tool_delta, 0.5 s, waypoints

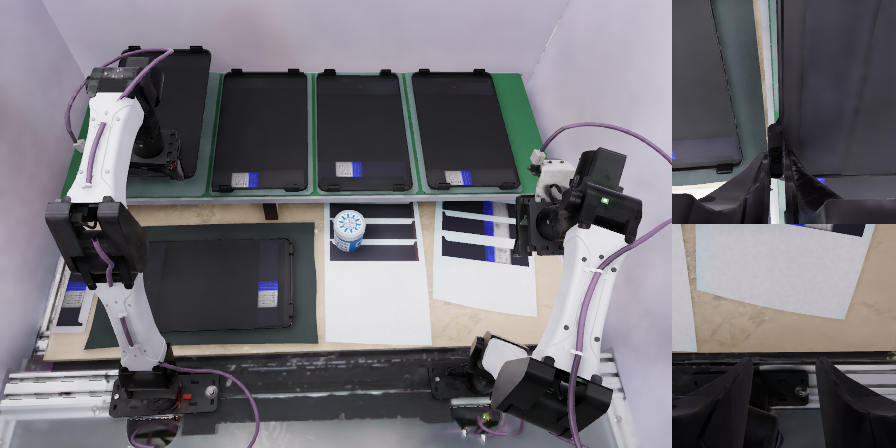R 368 740 381, -1 90 43, 100 0 4, 41. L -296 775 554, -13 99 6, -3 -7 100, 10. Camera 963, 3 87 50, 100 -3 0

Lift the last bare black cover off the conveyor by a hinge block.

R500500500500500500499 L498508501497500500490
